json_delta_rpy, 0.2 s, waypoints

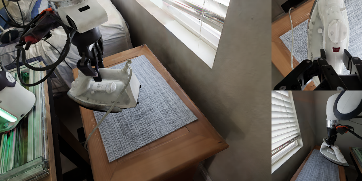R 294 -93 219, -1 1 -100, 50 86 0, 35. Camera 286 -488 538, 17 65 -74, 91 -40 -13

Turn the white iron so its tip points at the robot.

{"arm": {"position": {"x": 4.8, "y": -0.6, "z": 0.9}, "rotation": {"roll": -0.3, "pitch": -0.4, "yaw": 0.0}, "grip": 0.00}}
